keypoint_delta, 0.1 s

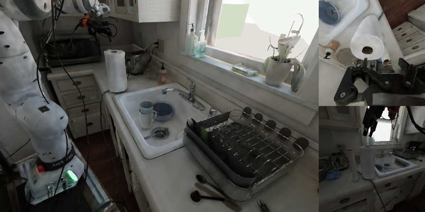R -357 196 1081, 5 92 39, -99 -1 14, 84. Camera 559, 0 54 84, 100 -1 0

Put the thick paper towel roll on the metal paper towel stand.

R500499500501499501501499501
